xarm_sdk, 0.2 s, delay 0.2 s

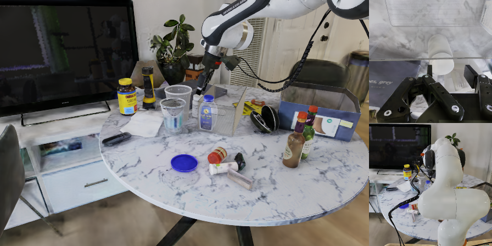R 841 -63 125, 24 16 -96, -48 88 2, 57. Camera 152 596 460, 69 -56 -46, -63 -77 1
arm.set_servo_cartesian([841.3, -62.6, 124.8, 178.7, 16.8, -152.0])
arm.set_gripper_position(554)

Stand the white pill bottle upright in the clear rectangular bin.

arm.set_servo_cartesian([852.9, -64.3, 93.3, 179.6, 18.5, -150.6])
arm.set_gripper_position(550)
